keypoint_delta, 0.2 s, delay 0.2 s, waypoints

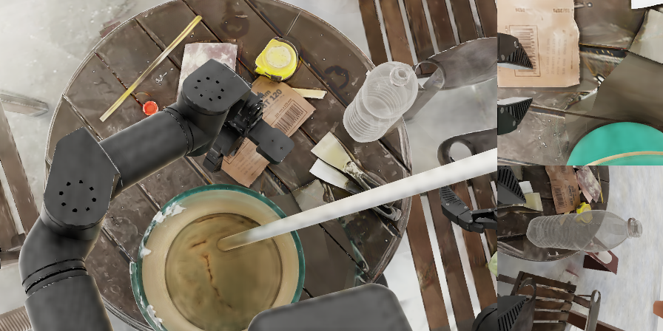R 360 1026 200, -38 60 71, 87 -3 50, 108. L -51 1204 246, -13 98 -15, -64 -19 -74, 37. Camera 1250, 0 98 19, 100 0 0

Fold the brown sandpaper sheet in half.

L500504498504502503498500497
